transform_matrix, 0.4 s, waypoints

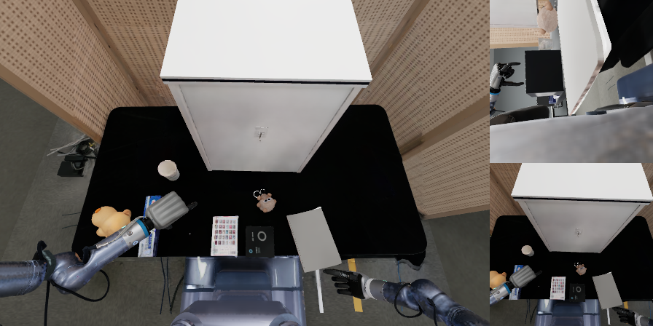R 113 -325 16, 49 85 -17, -9 -14 -99, 42, tips -8 96 118, -21 131 142, -21 85 84, -35 80 71, -51 87 61. L 303 194 160, -1 1 -100, 71 -71 -1, 91, tips -18 83 133, -13 159 136, 6 84 83, 22 84 71, 39 90 64. Camera 193 -25 891, 38 0 -93, -1 -100 0
right matrix: 0.865 -0.089 0.495 0.113 -0.503 -0.145 0.852 -0.325 -0.004 -0.985 -0.170 0.016; gripper: 0.042; thumb: -0.008 0.096 0.118; index: -0.021 0.131 0.142; middle: -0.021 0.085 0.084; ring: -0.035 0.080 0.071; little: -0.051 0.087 0.061
left matrix: 0.706 0.708 -0.008 0.303 0.708 -0.706 0.008 0.194 0.000 -0.012 -1.000 0.160; gripper: 0.091; thumb: -0.018 0.083 0.133; index: -0.013 0.159 0.136; middle: 0.006 0.084 0.083; ring: 0.022 0.084 0.071; little: 0.039 0.090 0.064

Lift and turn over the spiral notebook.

right matrix: 0.863 -0.081 0.498 0.117 -0.505 -0.152 0.850 -0.327 0.007 -0.985 -0.172 0.004; gripper: 0.040; thumb: -0.008 0.095 0.119
left matrix: 0.703 0.711 -0.009 0.302 0.711 -0.703 0.008 0.194 -0.001 -0.012 -1.000 0.160; gripper: 0.095; thumb: -0.017 0.084 0.132; index: -0.012 0.157 0.137
